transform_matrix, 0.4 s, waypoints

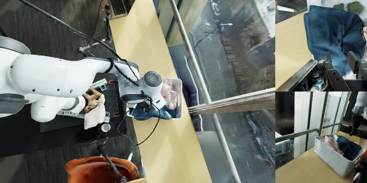R 509 -98 264, -1 -16 -99, 25 95 -16, 35. Camera 439 -178 1075, 3 20 -98, 99 -14 0
matrix: -0.968 0.251 -0.014 0.509 0.250 0.954 -0.164 -0.098 -0.028 -0.162 -0.986 0.264; gripper: 0.035

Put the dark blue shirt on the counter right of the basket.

matrix: -0.956 0.291 -0.023 0.583 0.291 0.945 -0.149 -0.125 -0.022 -0.149 -0.989 0.243
